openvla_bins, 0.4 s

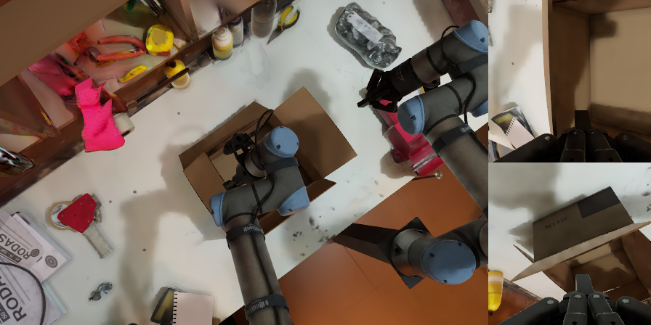R 323 -160 1041, -55 35 76, 22 94 -27, 0. L -35 71 1125, -41 38 83, 72 -42 55, 0. Camera 1373, 0 -12 -99

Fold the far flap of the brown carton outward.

128 128 128 128 128 128 1 114 136 114 142 150 125 0
